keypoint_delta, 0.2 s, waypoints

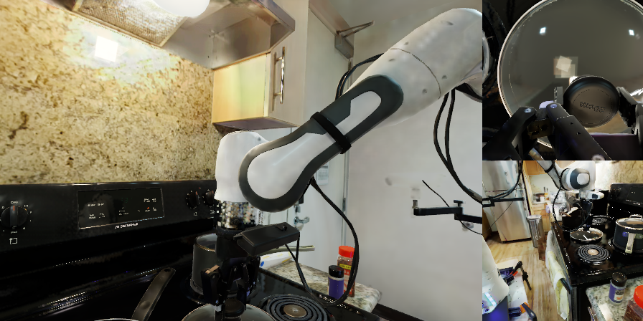R -7 288 480, 0 100 -1, -68 0 -74, 56. Camera 349, 0 -1 100, 100 -5 0

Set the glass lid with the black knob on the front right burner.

R499475500475500470529500530
